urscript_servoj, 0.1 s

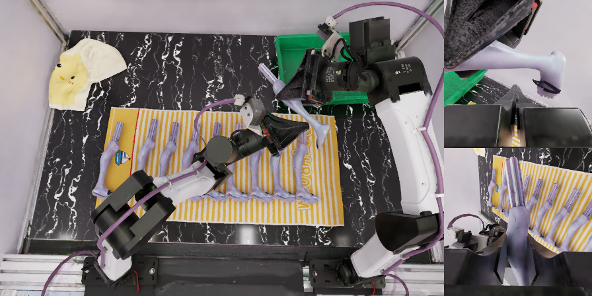R joints 12 109 119 -65 -38 25, 387 -104 292, 31 69 -65, 12 -71 -69, 26. L joints -47 116 63 75 19 -32, 329 -145 256, 37 -86 35, -89 -22 39, 0. Camera 63 40 911, 31 0 -95, 1 -100 1
servoj([0.2040, 1.8956, 2.0687, -1.1417, -0.6569, 0.4295]) # right
rq_move(177) # right
servoj([-0.8194, 2.0271, 1.0985, 1.3080, 0.3329, -0.5638]) # left
rq_move(255) # left

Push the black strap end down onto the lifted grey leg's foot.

rq_move(255) # right
servoj([-0.8379, 2.0419, 1.1569, 1.2751, 0.3309, -0.5412]) # left
